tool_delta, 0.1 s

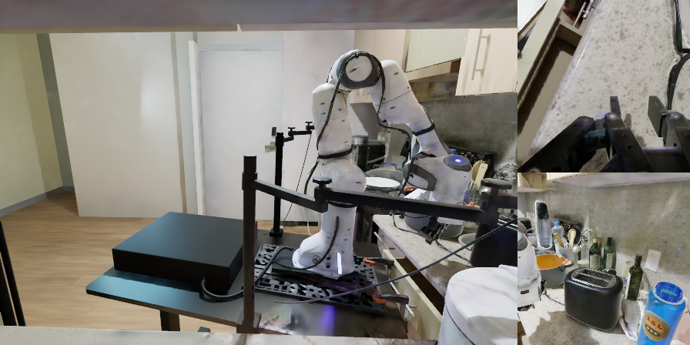R 629 459 896, 17 90 41, 87 -33 37, 32. Camera 687, 0 23 97, 100 0 0

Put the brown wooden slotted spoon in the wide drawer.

R564564482530500479501
